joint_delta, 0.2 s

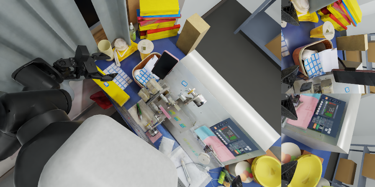R joints 3 -8 -47 -129 31 46 93, 378 -448 221, 76 30 -58, 39 -92 2, 92. L joints 56 7 49 -162 27 49 -33, 271 336 220, 79 -21 -57, -27 -96 -1, 91. Camera 174 23 857, 15 18 -97, 76 -65 0

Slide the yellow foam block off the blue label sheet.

L501528495501532531545482
